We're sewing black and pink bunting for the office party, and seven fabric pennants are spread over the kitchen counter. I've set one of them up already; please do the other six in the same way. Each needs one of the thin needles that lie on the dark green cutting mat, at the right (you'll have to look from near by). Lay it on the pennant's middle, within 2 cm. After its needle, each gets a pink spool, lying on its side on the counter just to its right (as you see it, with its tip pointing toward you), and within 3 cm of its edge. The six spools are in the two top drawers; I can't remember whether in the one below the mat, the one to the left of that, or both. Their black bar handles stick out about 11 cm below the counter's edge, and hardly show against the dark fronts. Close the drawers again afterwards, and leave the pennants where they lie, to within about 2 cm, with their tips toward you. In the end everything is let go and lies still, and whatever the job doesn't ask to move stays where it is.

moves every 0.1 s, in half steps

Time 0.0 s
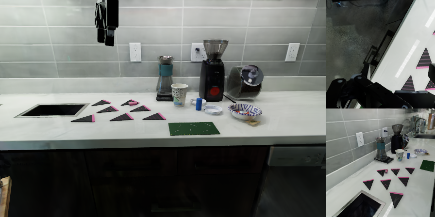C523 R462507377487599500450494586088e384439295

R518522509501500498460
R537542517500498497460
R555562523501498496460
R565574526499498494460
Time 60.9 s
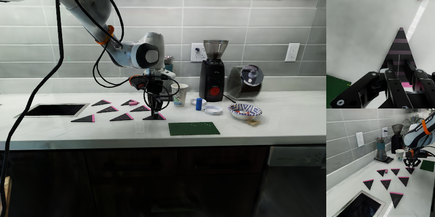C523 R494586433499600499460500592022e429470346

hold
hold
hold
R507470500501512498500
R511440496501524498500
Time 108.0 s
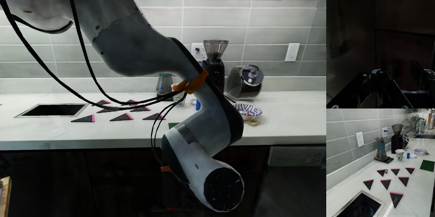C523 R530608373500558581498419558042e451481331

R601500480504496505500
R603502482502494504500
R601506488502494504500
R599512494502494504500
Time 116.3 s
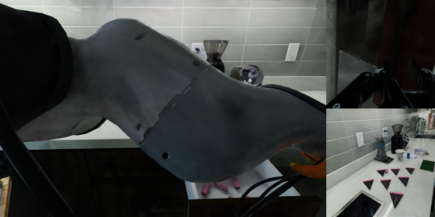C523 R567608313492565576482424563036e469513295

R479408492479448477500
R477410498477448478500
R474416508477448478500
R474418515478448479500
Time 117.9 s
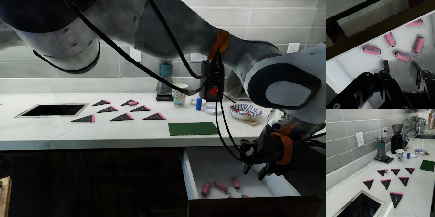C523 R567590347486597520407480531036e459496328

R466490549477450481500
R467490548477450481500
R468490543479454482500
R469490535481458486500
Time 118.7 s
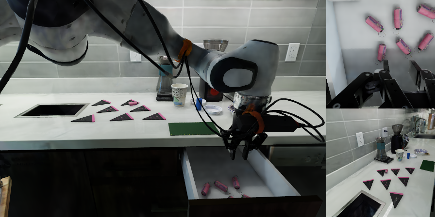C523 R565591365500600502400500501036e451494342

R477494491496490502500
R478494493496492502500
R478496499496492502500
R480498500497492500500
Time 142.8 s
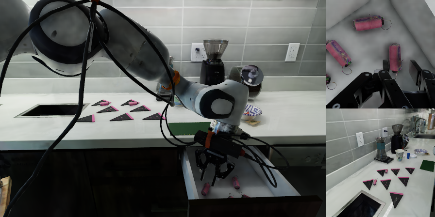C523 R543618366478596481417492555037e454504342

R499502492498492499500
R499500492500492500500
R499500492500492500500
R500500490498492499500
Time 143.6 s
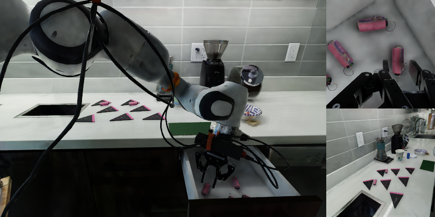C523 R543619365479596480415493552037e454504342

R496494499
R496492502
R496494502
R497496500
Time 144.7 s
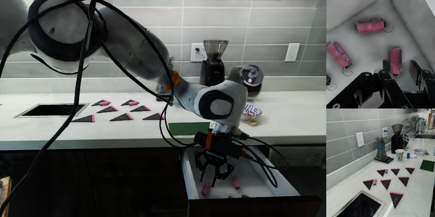C523 R542619365479596480415492552037e454503342

R493544492500498500500
R492548494
R495544494
R501532496
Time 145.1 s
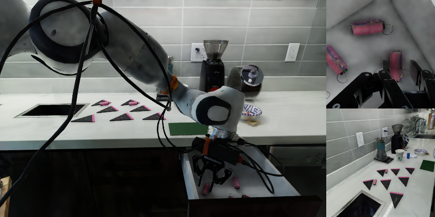C523 R540623364479596480415492552037e454503342

R504520498
R506512499
R507510500
R507510500
R506510499
R507510500
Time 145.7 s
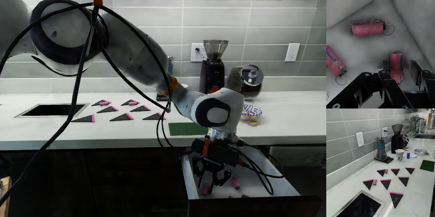C523 R540625364479596480415492551037e454504342

R507508500
R506506502501500498463
R506502502501500498463
R506500502501500498466
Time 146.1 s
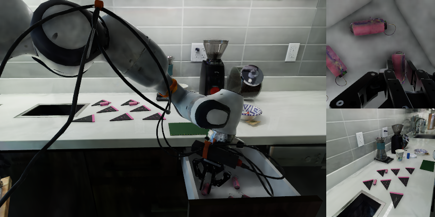C523 R541626363480596480414493551022e454504343

R503498502500500500476
R503500502500500500481
R502500501500500500481
R500500500500500500481
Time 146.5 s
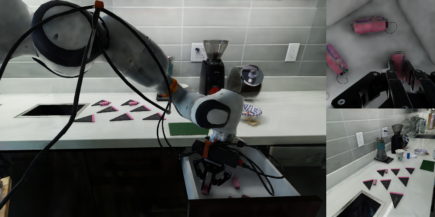C523 R541626364480596480414493551019e454505342

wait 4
R502482504
R507464508
R514418515
R517376520
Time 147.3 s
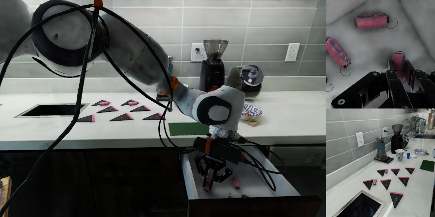C523 R543621366481596480414493550019e454504342

R515342523498506503490
R509326524498512503490
R497324520496522502490
R487330518494530501490
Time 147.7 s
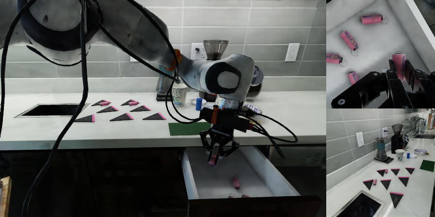C523 R546597371480596482416492554019e453497340

R471342523493534500490
R459352529493536500490
R445388541493534500490
R433420550493530500490
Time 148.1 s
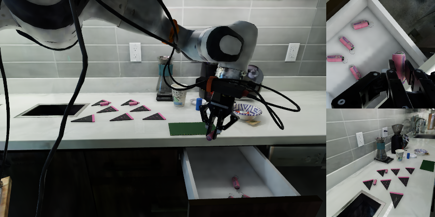C523 R544578375478596485424493564019e451489339

R424456559493528500490
R416480563493526502490
R411494563493526502490
R409498562495528504490
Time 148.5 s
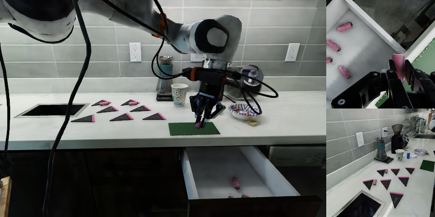C523 R535573387478596484431496572019e446485343

R410496565498528503490
R411494566499528502490
R413494567502528501490
R415494569502530501490
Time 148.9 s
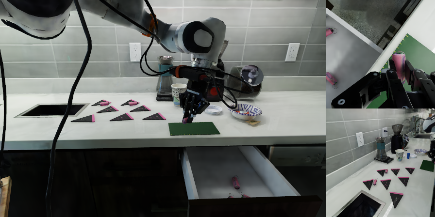C523 R525573398476596485439497579019e441483347

R412496569502530501490
R413496567502530501490
R415496569500528500490
R415496569500528500490
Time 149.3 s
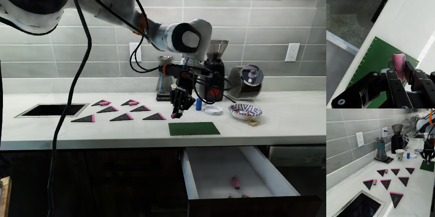C523 R515574409475596487448498585019e437482350

R415496569500528500490
R415498569502528501490
R416498567500528503490
R417498565500528503490
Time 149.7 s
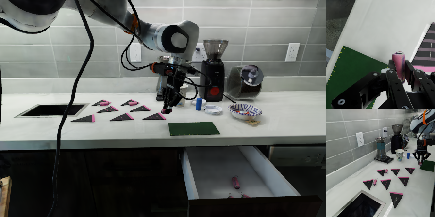C523 R505574420474596489456498590019e433481353

R417496565499530502490
R419498567500530500490
R419498569500528500490
R417498568500528500490
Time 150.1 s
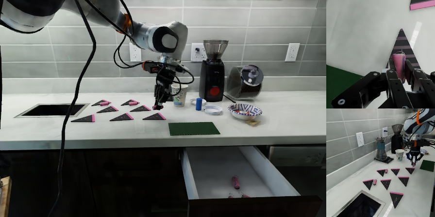C523 R495574431474596492466499594019e429481355

R419500567499528502490
R421502566499528502490
R443502547499522502490
R451510543499522502490
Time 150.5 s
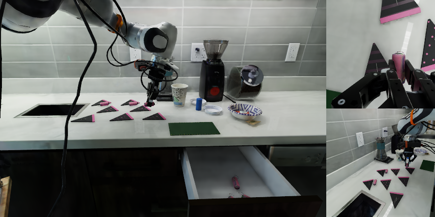C523 R486574441473596493475500597019e426481358

R458516541500522500490
R459520542500520500490
R466518532499516502490
R473524523499512502490
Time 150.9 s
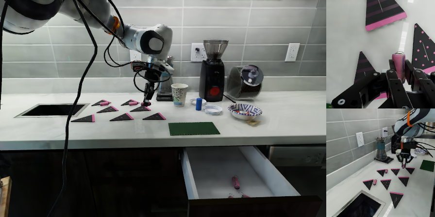C523 R481576445473596495480500598019e424482359

R481528516499512502490
R485530514500510500490
R486528512500510500490
R484526511500508500490
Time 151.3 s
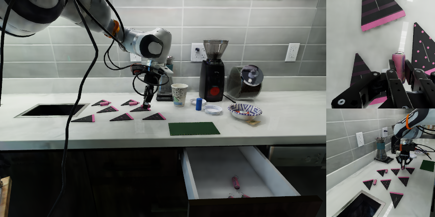C523 R481580446473596495481500598019e424484360

R484524511499508502490
R483524510499508502490
R484522511500510503490
R484516511502510501490
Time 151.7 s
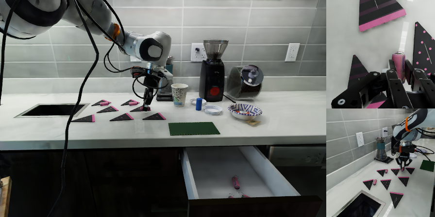C523 R480583446473596495481500598019e425485360

R486510509500508500490
R487506508500508500490
R485504507499508502490
R485504507499508502490
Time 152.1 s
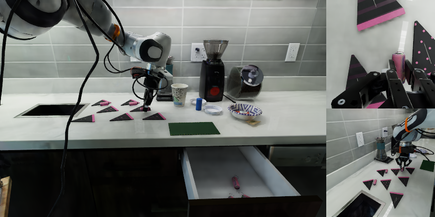C523 R480583447473596495482500598019e425485361

R486504505499508502490
R488504503499506502490
R492502501
R496502499
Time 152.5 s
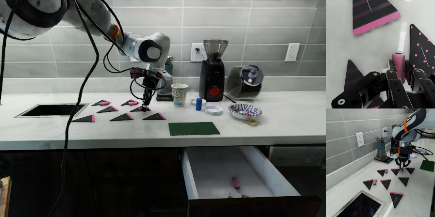C523 R479584448473596496485500599019e424485361

hold
hold
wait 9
R498508499
R498516499
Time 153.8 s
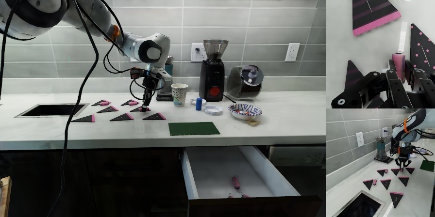C523 R479584448473596496485500599019e424486361

R498516499500500500514
R500512500500498500508
R500506500500498500508
R500504503
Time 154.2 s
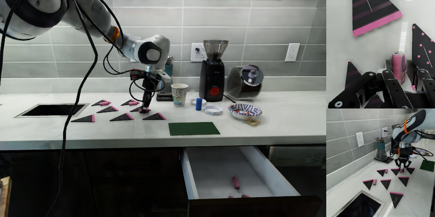C523 R479586447472596495486501599028e424486361

R500504503
R502504501
R502504501
R502504501
R502504501
hold
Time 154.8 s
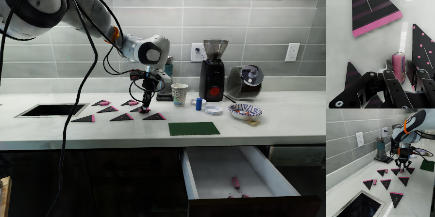C523 R478586447472596495486501599027e424486361

hold
hold
R503476502
R502454501
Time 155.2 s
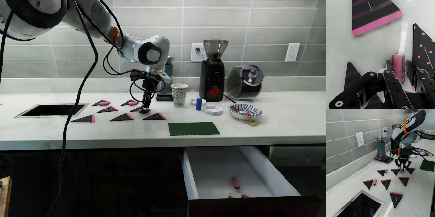C523 R479586448473596496485500599027e424485361

R520436487501496498500
R535424466501492498500
R552436444501484498511
R562454429498478499510
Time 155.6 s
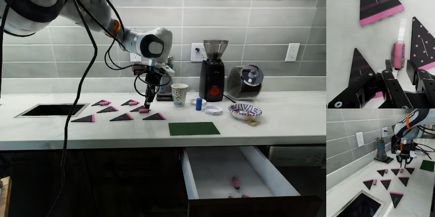C523 R485578446475597497480498598034e425483359

R567472420498474499507
R565484419497474498500
R562488419498472496500
R559488420498472496500
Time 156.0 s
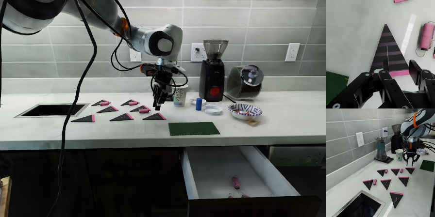C523 R496577436478597495467497594037e429482356

R559488420500472497500
R563486422501472496500
R564486423501472496500
R564488423501472496500
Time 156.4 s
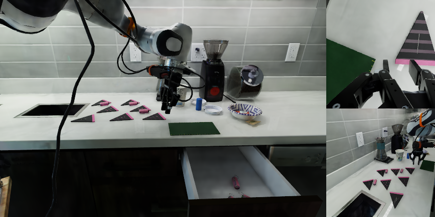C523 R506577427481598493456497590037e432482354

R565488426502472494500
R563488428502472494500
R563488428502472494500
R562488426502472494500
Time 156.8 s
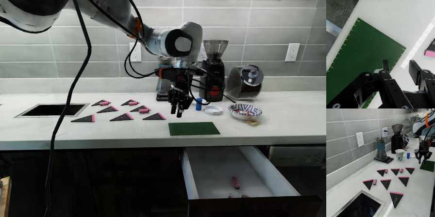C523 R518577417485599492442498581037e436481350

R563488428502472494500
R563488428502472494500
R563488428502472494500
R562488429502472494500
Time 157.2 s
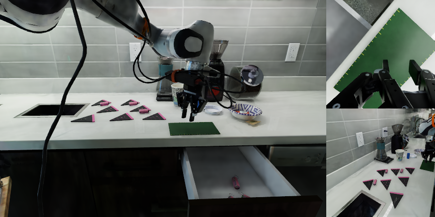C523 R528577408489599492432498573037e439481347

R562488429502472494500
R563490432502472497500
R564490433502472497500
R566490437504472495500
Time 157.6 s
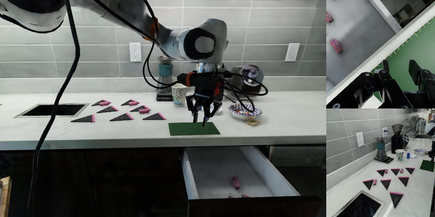C523 R540577396493599492421499562037e443481343

R570490439503472492500
R572492443503472492500
R573494445502472494500
R576496444504472495500
